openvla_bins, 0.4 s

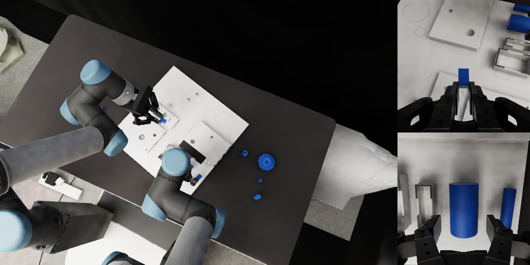R -61 147 1090, 0 25 97, 78 60 -15, 52. L -147 -53 1071, 53 41 74, -39 89 -22, 12. Camera 1130, 0 -24 -97

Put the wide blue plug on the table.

128 128 128 128 128 128 156 72 79 160 130 124 129 0
